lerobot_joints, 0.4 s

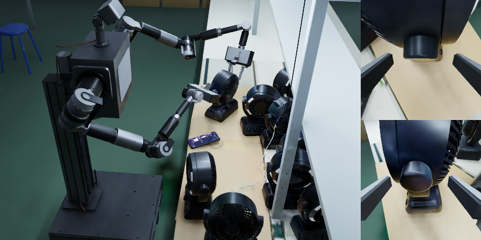R joints 146 -108 -145 -65 37 45 7, 485 300 191, 42 79 -44, 85 -51 -9, 66. L joints -145 -65 109 -56 -60 116 111, 600 502 194, -19 -44 -88, -85 51 -7, 68. Camera 501 -1561 1284, -8 82 -56, 99 10 0
{"right_j1.pos": 146.1, "right_j2.pos": -107.9, "right_j3.pos": -145.5, "right_j4.pos": -64.7, "right_j5.pos": 37.1, "right_j6.pos": 45.4, "right_j7.pos": 7.3, "right_grip.pos": 81, "left_j1.pos": -145.5, "left_j2.pos": -64.8, "left_j3.pos": 108.7, "left_j4.pos": -55.6, "left_j5.pos": -60.1, "left_j6.pos": 116.1, "left_j7.pos": 110.9, "left_grip.pos": 83}

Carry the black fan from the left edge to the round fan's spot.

{"right_j1.pos": 146.0, "right_j2.pos": -108.2, "right_j3.pos": -145.9, "right_j4.pos": -63.4, "right_j5.pos": 37.5, "right_j6.pos": 44.2, "right_j7.pos": 6.8, "right_grip.pos": 81, "left_j1.pos": -144.3, "left_j2.pos": -64.8, "left_j3.pos": 108.5, "left_j4.pos": -56.7, "left_j5.pos": -60.1, "left_j6.pos": 115.6, "left_j7.pos": 111.1, "left_grip.pos": 80}
